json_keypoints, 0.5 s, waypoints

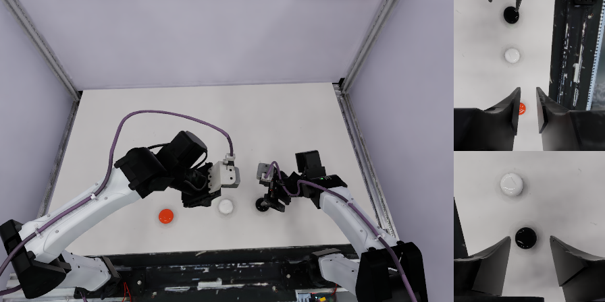R 233 -166 99, 21 75 -62, 97 -23 5, 62. L 176 6 231, 0 -61 -80, -100 -4 3, 23. Camera -83 -31 918, 50 -2 -86, -4 -100 0
{"right": {"points": [207.5, -256.3, 173.5, 193.3, -156.6, 96.6, 272.5, -175.1, 101.0]}, "left": {"points": [176.8, 78.2, 326.8, 154.7, 4.7, 232.0, 198.1, 6.4, 230.5]}}

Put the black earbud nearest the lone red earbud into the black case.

{"right": {"points": [206.1, -257.0, 174.5, 188.2, -157.9, 97.5, 267.8, -176.8, 98.2]}, "left": {"points": [177.6, 77.7, 327.9, 155.3, 4.6, 232.9, 197.6, 5.9, 231.4]}}
